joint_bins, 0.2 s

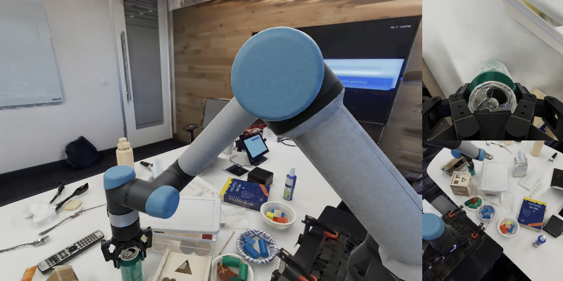R joints -160 -45 95 -141 -90 43, 567 350 106, 0 0 -100, -39 -92 0, 60. Camera 91 546 662, 62 -71 -34, -75 -66 3

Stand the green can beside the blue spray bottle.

123 105 136 143 128 126 63
